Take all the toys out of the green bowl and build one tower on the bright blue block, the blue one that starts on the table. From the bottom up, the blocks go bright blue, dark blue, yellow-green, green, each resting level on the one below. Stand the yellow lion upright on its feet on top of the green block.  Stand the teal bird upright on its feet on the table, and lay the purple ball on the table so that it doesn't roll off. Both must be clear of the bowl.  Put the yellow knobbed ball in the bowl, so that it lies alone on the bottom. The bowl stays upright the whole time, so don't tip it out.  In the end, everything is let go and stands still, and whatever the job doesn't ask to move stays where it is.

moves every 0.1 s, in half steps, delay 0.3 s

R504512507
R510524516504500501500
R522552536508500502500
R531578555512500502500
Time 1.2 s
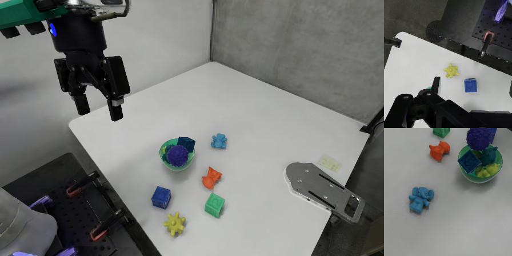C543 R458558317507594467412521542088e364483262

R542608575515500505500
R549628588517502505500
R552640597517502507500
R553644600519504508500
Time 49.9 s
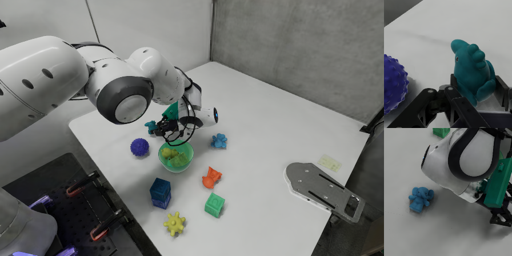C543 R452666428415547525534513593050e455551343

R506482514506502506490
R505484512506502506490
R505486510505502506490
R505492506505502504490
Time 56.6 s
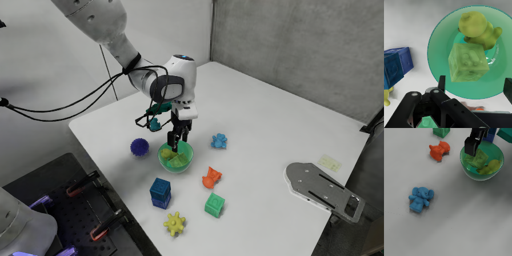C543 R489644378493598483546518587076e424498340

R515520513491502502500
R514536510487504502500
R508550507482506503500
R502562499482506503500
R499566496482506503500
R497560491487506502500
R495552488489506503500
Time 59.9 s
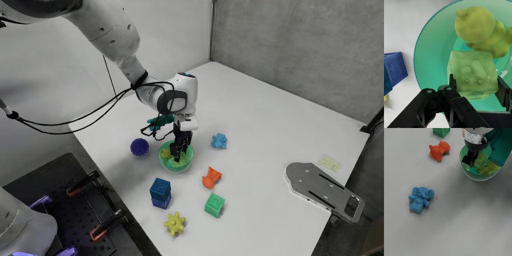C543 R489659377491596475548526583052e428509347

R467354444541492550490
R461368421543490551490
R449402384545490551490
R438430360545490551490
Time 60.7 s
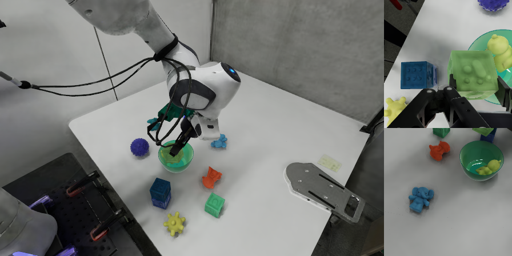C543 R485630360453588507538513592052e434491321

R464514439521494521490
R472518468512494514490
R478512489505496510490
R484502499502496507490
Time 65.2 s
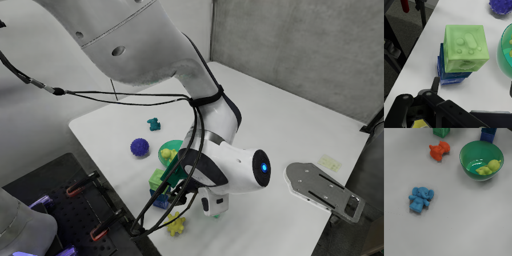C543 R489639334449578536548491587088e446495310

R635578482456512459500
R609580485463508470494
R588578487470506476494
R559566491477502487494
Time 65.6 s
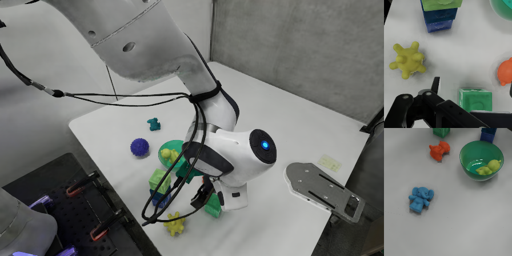C543 R510646331473593523554495584088e447498314

R538552493483500493500
R526532497489500497500
R520516498492500498500
R516506501494498498500
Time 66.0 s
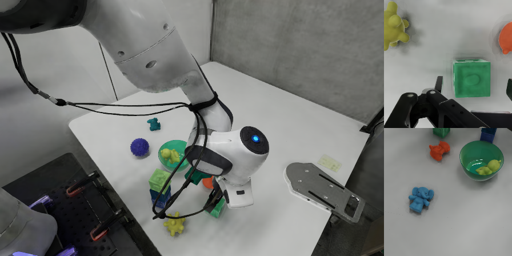C543 R521656330485598513557498582082e451505320

R514502502
R512500502
R510502501
R508502502
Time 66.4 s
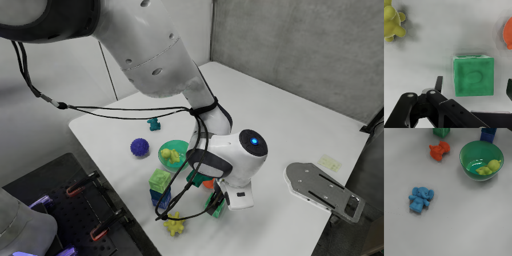C543 R522659329486598511558499582082e452508322

R504504501
hold
hold
hold
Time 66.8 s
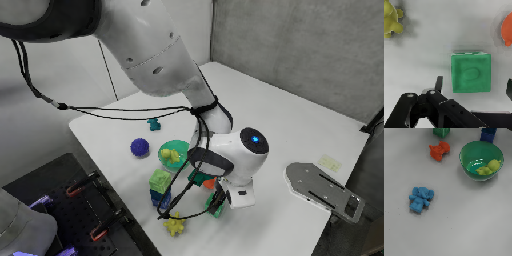C543 R523659329488599510557499582082e452508322

R497498497
R496496499
R498496501
R498496501
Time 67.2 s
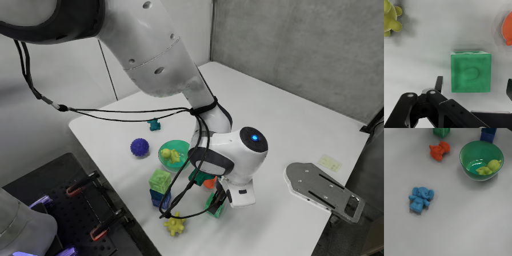C543 R524660329487599508557500582082e452509324

R498496501
hold
hold
R501504502
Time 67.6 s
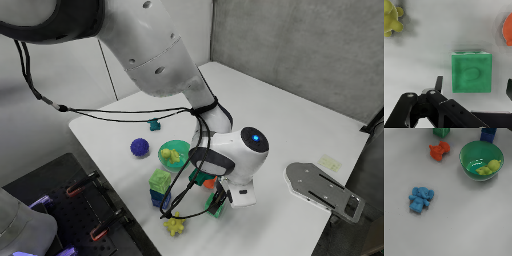C543 R524660329487599508557501582082e452509324

R505512504500496500500
R503528505500494500500
R500544506500492500500
R496554505502492501500
R494558505502492499500
R499550502503494497500
R504538501504494495500
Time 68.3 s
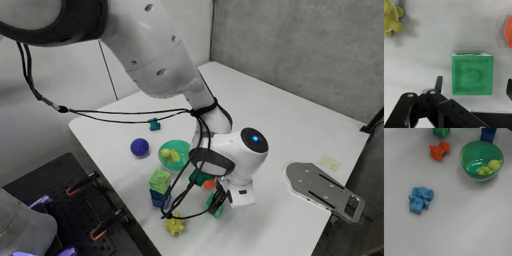C543 R523662330486599507556502583082e453511324

R508526502504496495495
R511518503504496495495
R513512506504498493500
R511512505504498493500
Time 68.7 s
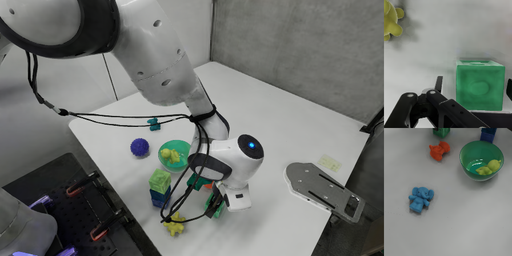C543 R521667329484598506554504584081e455514325

R511512505504498493500
R509512505504498495500
R508510502
R506508502
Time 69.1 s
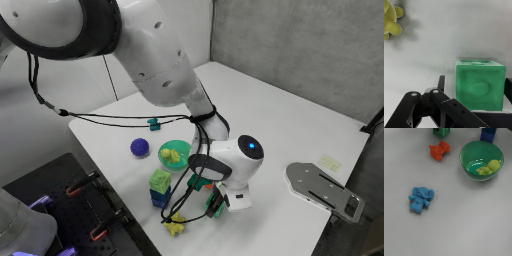C543 R521668330484598506554503584077e455515325

R504504501
hold
R501500502501500498494
R499498502500500500494
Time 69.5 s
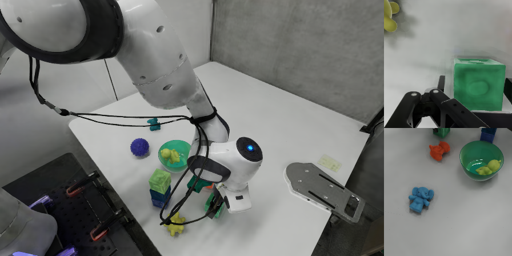C543 R522669330486599508553501585077e456515325

R500498500500500500490
R498498499500500500495
R498498499500500500460
R498498499500500500460
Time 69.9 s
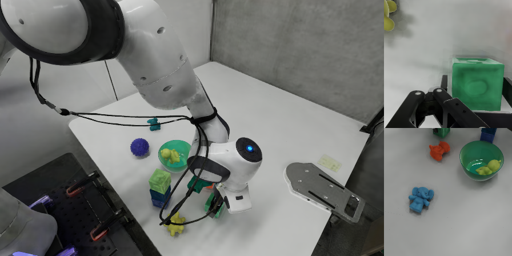C543 R522669330486599508553500585070e456516324

R498498499500500500460
R498500499500500500460
R498498499500500500460
R498500499500500500460
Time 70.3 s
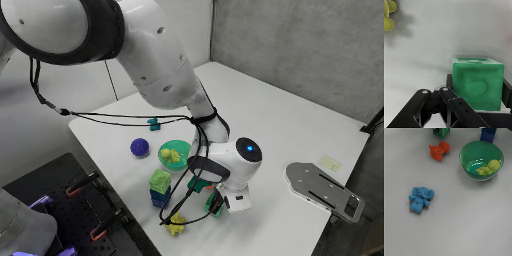C543 R522669330486599508553500585055e456516324

R496492499500500500460
R494484498500500500460
R488462498
R479438500
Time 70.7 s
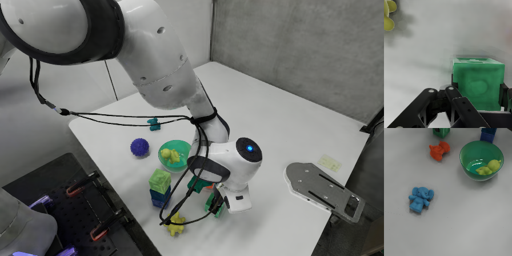C543 R522669330486599508553500585048e456515324

R460400500499496502490
R439368500498494501490
R415336505497490503490
R393318509498490506490
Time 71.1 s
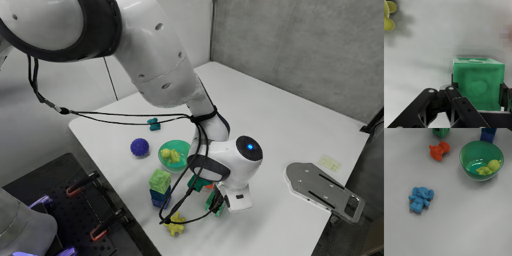C543 R523667331487599509553499585048e454513324

R378310511498492506490
R369310511498492506490
R355330510500492506490
R342352513500492506490
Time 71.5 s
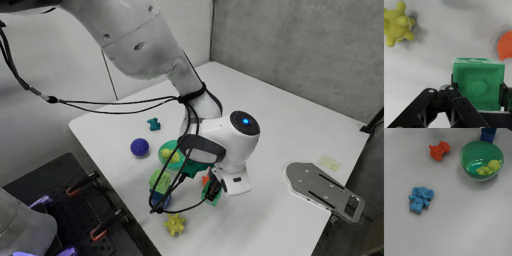C543 R517647332488599507548499588048e443499321

R326396514500494506490
R318430516501494504490
R333470514501496504490
R355496510501496502490
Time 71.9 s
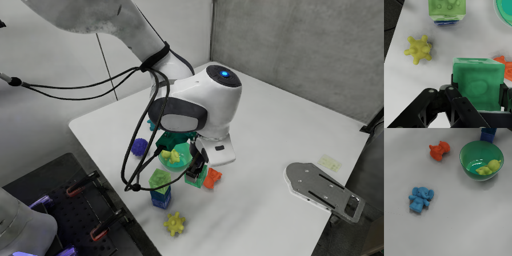C543 R502624335488599506543500590048e424482310

R402510506
R437516502
R466510500
R483504501
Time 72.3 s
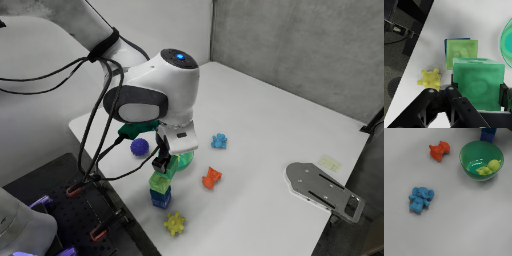C543 R480620338485599506539500592048e412475298

R489498503
R491496503
R491494503
R491494503
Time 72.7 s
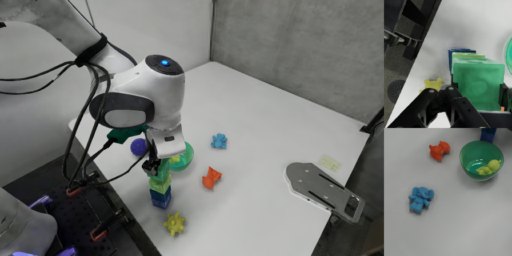C543 R475622337485599506538500592048e410475297

R493494502
R494494500
R497496497
R499498496
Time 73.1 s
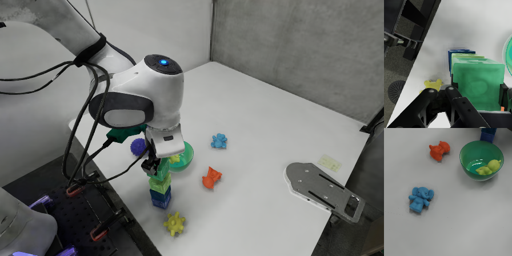C543 R474622338485599506539500592048e410475297

R501500496
hold
hold
hold
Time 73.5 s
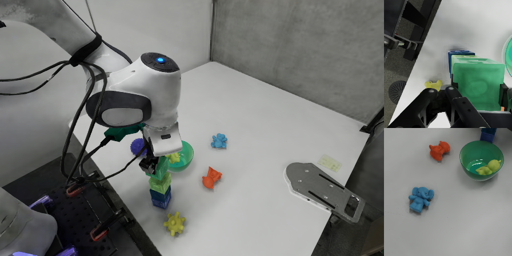C543 R474622338485599506540500592048e409474296

hold
R504508501
R504514499499498498490
R504524499
R504536499499498496490
R504542499
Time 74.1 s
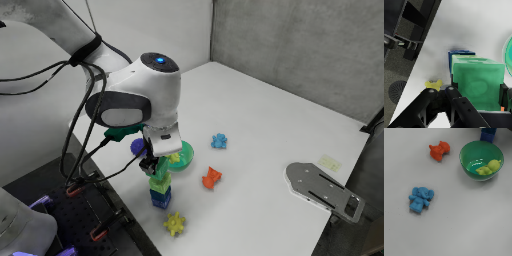C543 R474622338486599507540500592048e409474296

R504544499501496498490
R504536499
R504528501
R503520503
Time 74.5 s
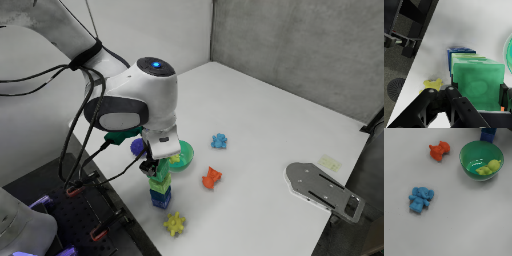C543 R474625338488599506540499592048e410475297

R503514505
R502510507
R504508507
R502508507502498501540
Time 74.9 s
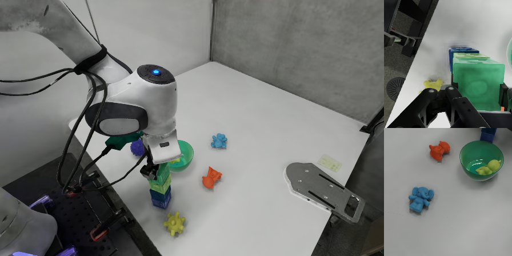C543 R474628337489599506539499592048e412476300

R505508506502498501540
R505508504500500500540
R506504502500500500532
R504496499500500500523
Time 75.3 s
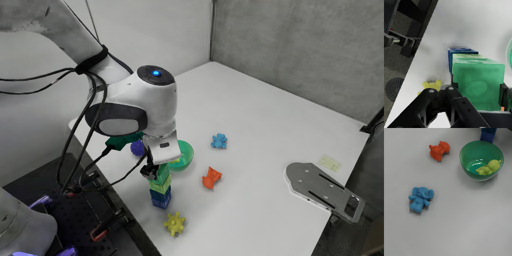C543 R474628338489599507538498592052e412476301

R503488497500500500515
R502472494500500500506
R498456491
R498434506501500502500
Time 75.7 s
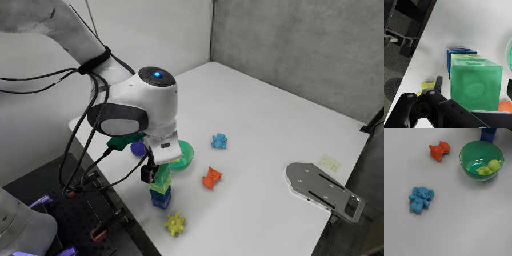C543 R474629338489599507538498592085e413476302

R495416517505500504500
R494412553509496505500
R497416579511494503500
R497442608513490504500
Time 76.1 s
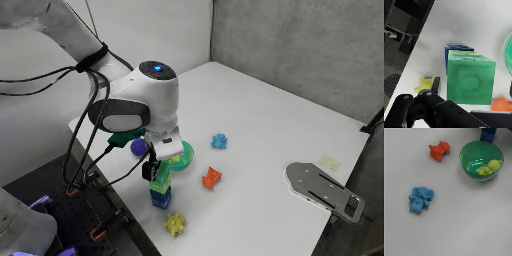C543 R476625340490599506536498593088e411475300

R494468630515488507500
R493512627517484507500
R498550616515482507500
R504598589513482506471
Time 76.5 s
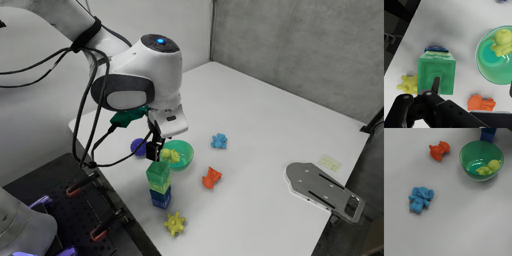C543 R477615352490599514532490594088e408475297

R514632571511482503471
R517644553510482501474
R519642541508484500484
R520610529506488500493
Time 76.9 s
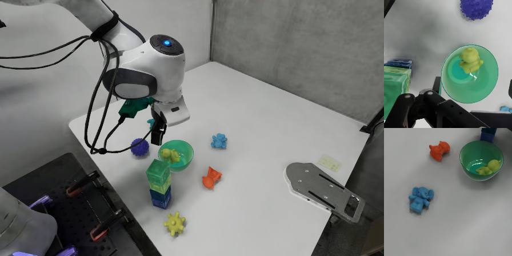C543 R475620370485596524525481595081e413478309

R522578523506492500500
R521540515506496500500
R518512510
R513496504
